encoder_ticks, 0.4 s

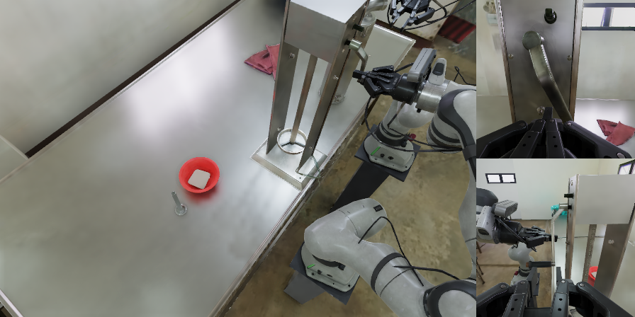R joints 14 -75 -35 -140 40 80 -75, 169 -254 624, 7 96 -28, 100 -7 0, 30. L joints -29 -69 -45 -146 32 127 -78, 190 -36 577, 98 -3 -17, -3 -100 0, 0. Camera 86 706 1198, 31 -42 -85, -81 -58 -1
2209,1200,1652,454,2504,2962,1196,30,1713,1259,1534,384,2415,3489,1163,0

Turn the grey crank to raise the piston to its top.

2209,1199,1653,453,2504,2962,1196,30,1805,1349,1486,532,2407,3469,1168,0
